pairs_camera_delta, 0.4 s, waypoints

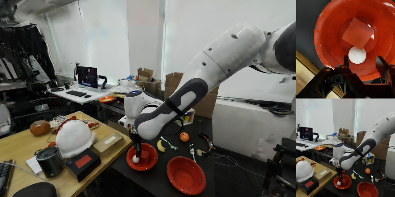R -57 287 569, 1 90 44, 21 43 -88, 50. Camera 563, 1 -93 -36

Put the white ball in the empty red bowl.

position x=-7 y=+57 z=+28 rotation rx=-5.1 ry=+0.4 rz=+1.1 grip=+1
